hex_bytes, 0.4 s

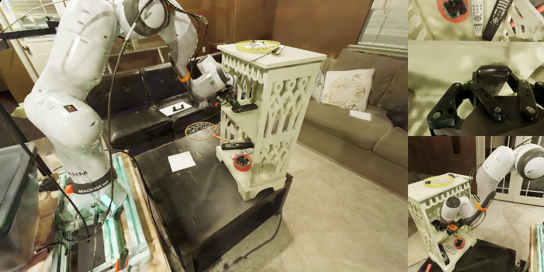R 171 473 923, 54 83 16, -32 3 95, 60. Camera 894, -2 58 82, 100 4 0

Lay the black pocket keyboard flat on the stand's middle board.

8008038207F57FB80426C
